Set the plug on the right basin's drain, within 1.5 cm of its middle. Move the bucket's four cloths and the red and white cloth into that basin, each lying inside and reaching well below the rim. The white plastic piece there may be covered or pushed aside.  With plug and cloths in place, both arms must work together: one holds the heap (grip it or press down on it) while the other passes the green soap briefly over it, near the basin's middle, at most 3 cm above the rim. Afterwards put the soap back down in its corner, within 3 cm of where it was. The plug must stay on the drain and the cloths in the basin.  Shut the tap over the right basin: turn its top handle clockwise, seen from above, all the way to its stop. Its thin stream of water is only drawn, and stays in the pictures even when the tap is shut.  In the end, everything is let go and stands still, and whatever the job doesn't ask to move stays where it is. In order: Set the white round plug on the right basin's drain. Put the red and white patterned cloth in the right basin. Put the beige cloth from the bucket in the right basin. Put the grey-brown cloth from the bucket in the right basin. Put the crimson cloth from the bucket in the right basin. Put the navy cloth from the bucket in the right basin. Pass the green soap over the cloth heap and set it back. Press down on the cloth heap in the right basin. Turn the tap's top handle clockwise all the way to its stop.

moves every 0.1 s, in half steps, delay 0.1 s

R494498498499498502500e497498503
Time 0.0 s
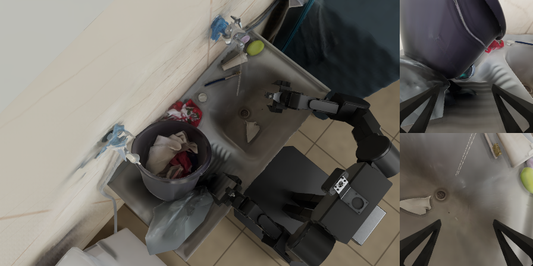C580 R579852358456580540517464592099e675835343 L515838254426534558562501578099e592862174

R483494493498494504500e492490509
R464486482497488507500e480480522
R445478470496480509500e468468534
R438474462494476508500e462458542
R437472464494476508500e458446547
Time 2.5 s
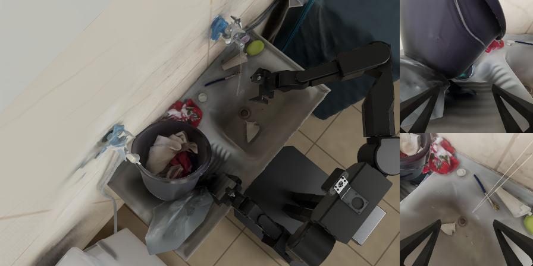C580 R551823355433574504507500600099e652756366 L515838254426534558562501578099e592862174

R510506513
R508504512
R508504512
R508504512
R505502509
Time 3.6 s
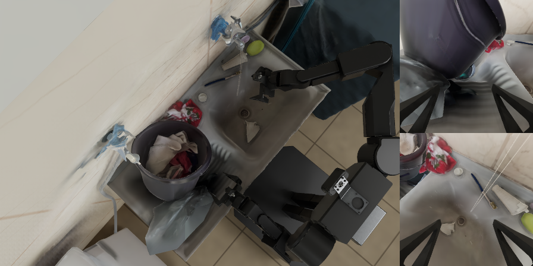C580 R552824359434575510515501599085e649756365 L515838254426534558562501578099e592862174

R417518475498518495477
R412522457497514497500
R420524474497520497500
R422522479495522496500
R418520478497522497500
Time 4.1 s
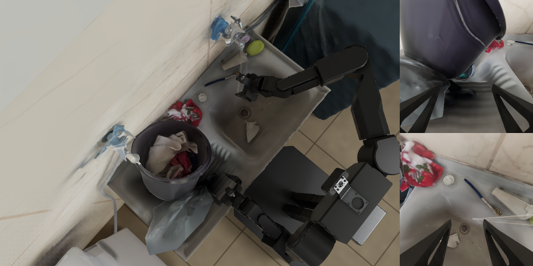C580 R536828357441578521534501594060e631758362 L515838254426534558562501578099e592862174

R417520475497522497500
R420522474494522498500
R420522478494522498500
R421522481495522496500
R425520481497522497500
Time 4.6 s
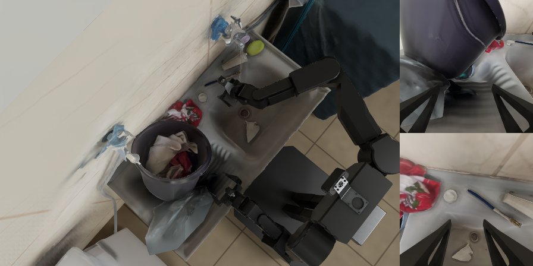C580 R519833354450580532554501584060e610763353 L515838254426534558562501578099e592862174

R449514482498514499500
R459516484496512498500
R464518489494514498500
R462516488496512498500
R465516474496506498500
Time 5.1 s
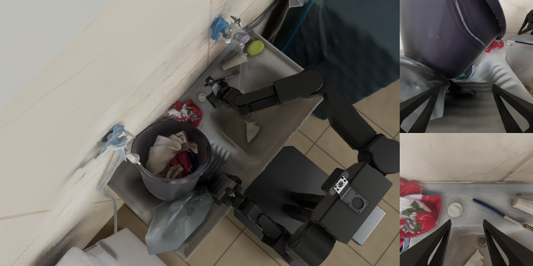C580 R508835354456581538565499576060e596766343 L515838254426534558562501578099e592862174

R473514477496506498500
R479514484496506500500
R481514483496506500500e480524480
R480514480494504498500
R477516477494502498500
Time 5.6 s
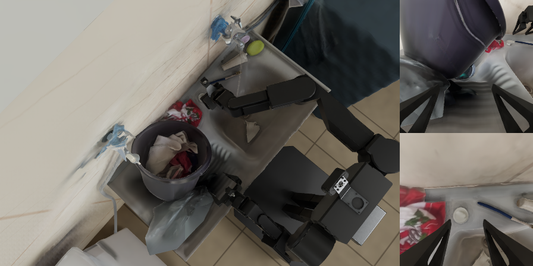C580 R503836353460582540570499571060e591769337 L515838254426534558562501578099e592862174

R478512480498502499500
R487512484
R495514482
R496514483
R496512483
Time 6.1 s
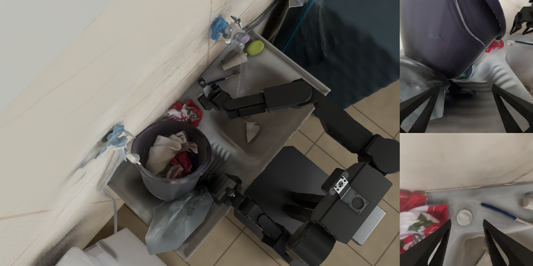C580 R500836352461582541572500570060e588770334 L515838254426534558562501578099e592862174

R496512483
R495512482
R496510483
R496504489
R498500495
hold
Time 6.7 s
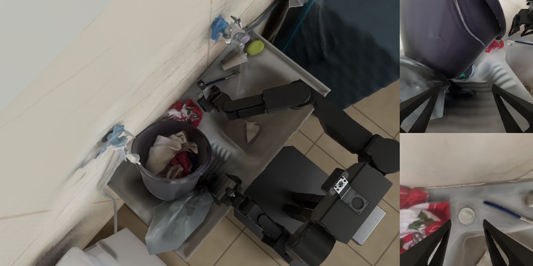C580 R500838350461583540571500570060e587771333 L515838254426534558562501578099e592862174

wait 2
R497518503
R493534506
R497542507
R499524508
R497512512
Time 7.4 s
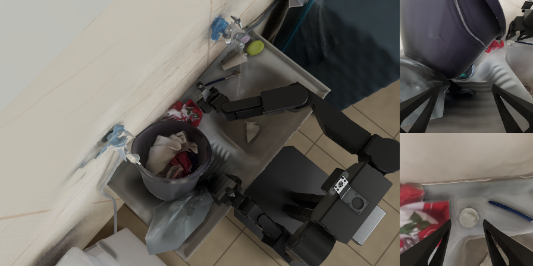C580 R499844350461584539571500571060e586775332 L515838254426534558562501578099e592862174

R495512511
R499518508
R500522504
R499516508500502500500
R499514508
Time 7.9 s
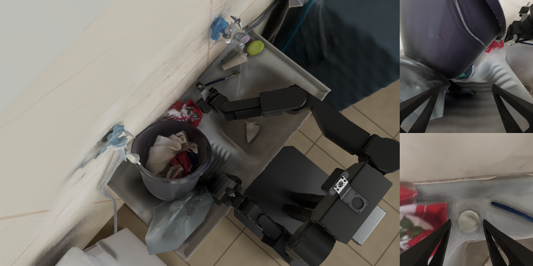C580 R498848351461584538571501570060e585777331 L515838254426534558562501578099e592862174

R499514508
R498510506
R498504504
R500500504
R502500505
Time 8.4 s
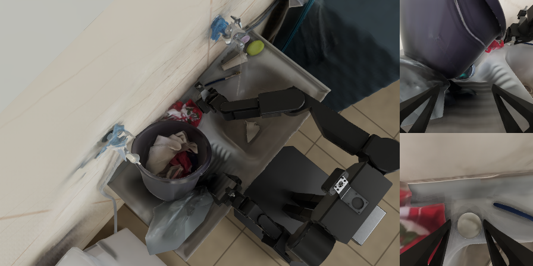C580 R498850351461584538571501570060e585779330 L515838254426534558562501578099e592862174

R502500505
R500500504
R500500504
R500500504
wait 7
R500500500500500500460
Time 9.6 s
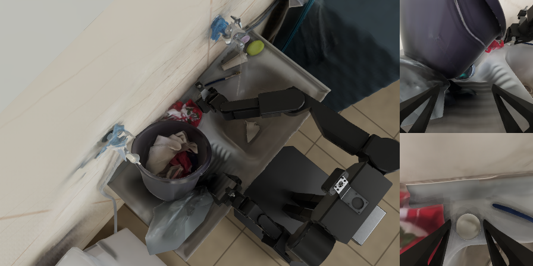C580 R498850352461583539572501570060e584779330 L515838254426534558562501578099e592862174

R501500498500500500460
R501500498500500500473
R501500498500500500482
R501500498500500500482
R500500500500500500482
R504460500
R507422499
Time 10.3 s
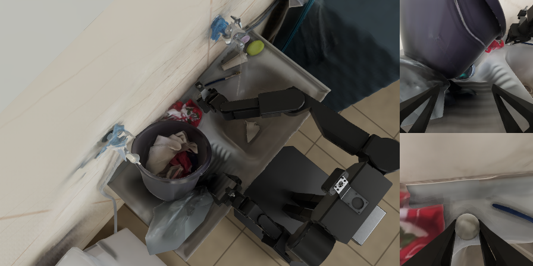C580 R498850352462584540572500569039e585778331 L515838254426534558562501578099e592862174

R528420497
R558448512
R578488506
R578502490494496499490
R569498477495494502490
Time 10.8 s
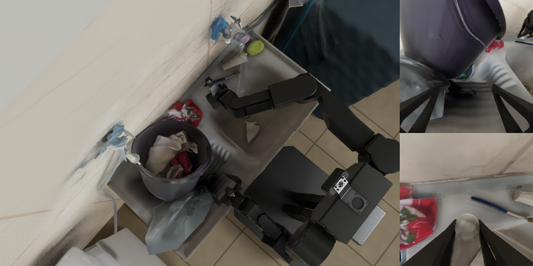C580 R512839354462582542573499568039e596771342 L515838254426534558562501578099e592862174

R570500478495494502490
R551504487496496500490
R554512491494492499490
R563514490496490500490
R580520491496488500490e575520548
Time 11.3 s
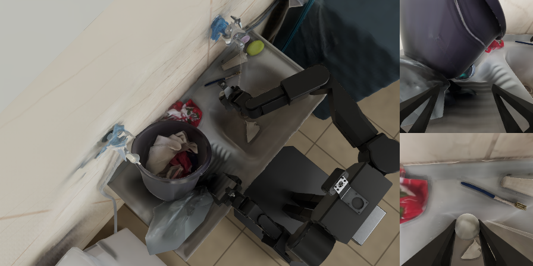C580 R525839351459582539568500573039e608772352 L515838254426534558562501578099e592862174

R560516498496492500490e556520533
R550522489496484500490
R551526487497474501490
R559532491499476497490
R563544506500476496490
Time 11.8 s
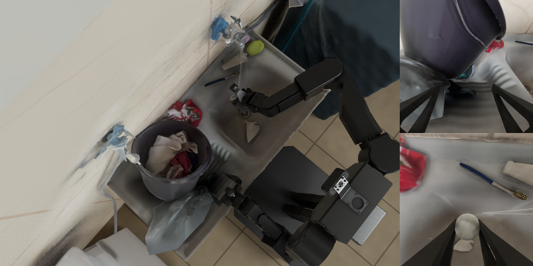C580 R537844349453582532557501582039e620774359 L515838254426534558562501578099e592862174

R550546495500464500490
R553552494499464497490
R552556501498466495490
R541554500500466496490
R539554506502468496490
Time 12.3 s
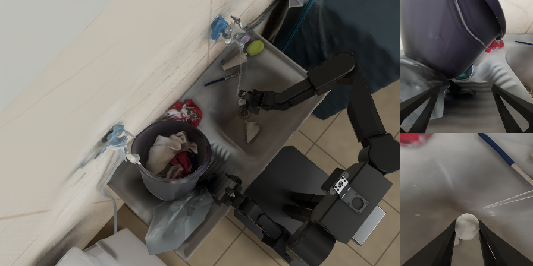C580 R546855346445582513525501597039e631775364 L515838254426534558562501578099e592862174

R537564514502470496490
R538572519502470496490
R534578521502478496490
R529580523502486496490e517552501
R524578519503486497490e516558498
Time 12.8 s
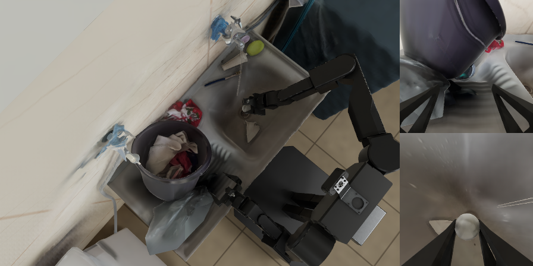C580 R552870344443582496493500600039e634780364 L515838254426534558562501578099e592862174

R516576518498496499490
R505568524
R499566523504502502490
R498552506
R500546504e498540490
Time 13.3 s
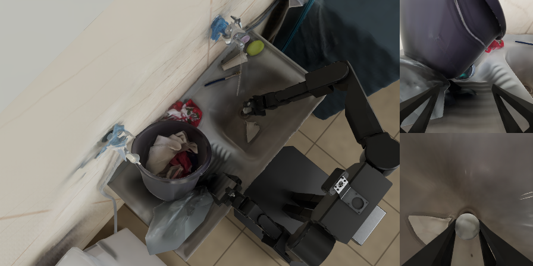C580 R555889346444582492487500599039e634793362 L515838254426534558562501578099e592862174

R500540509e502538490
R498538510
R493526506
R491516507
R495516507
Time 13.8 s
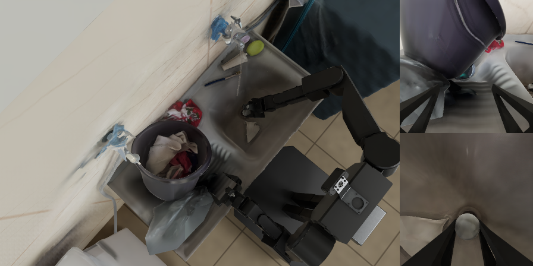C580 R556898346445583493487500599039e632799360 L515838254426534558562501578099e592862174

R495516507
R496514505
R494512504
R496514505
R498510506e506516496
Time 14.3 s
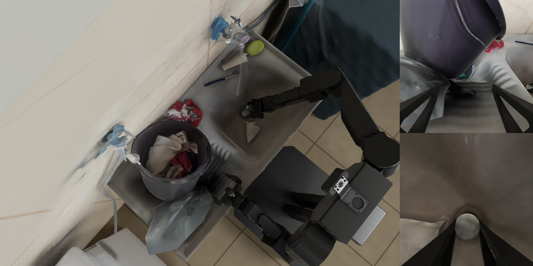C580 R556902346444583493487500599039e631802359 L515838254426534558562501578099e592862174

R498504504e507512499
R498498506
R498496510
R498496510
R498496510
R499498508
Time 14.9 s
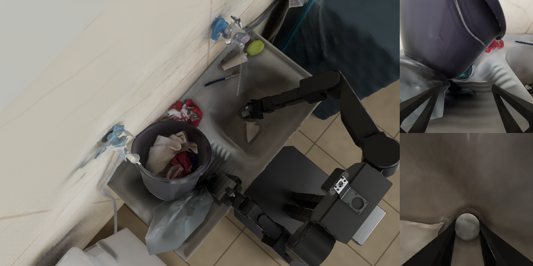C580 R555902346444582493487500599039e631803359 L515838254426534558562501578099e592862174

hold
hold
hold
hold
R501492498499500497540
R501482498498500499540
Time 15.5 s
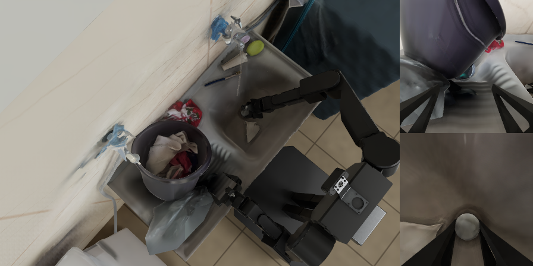C580 R555902347444583493487500599043e632803359 L515838254426534558562501578099e592862174

R496440498499498502540
R496402500501498503528
R481372503501498507515
R477372492498498506507
R468380479
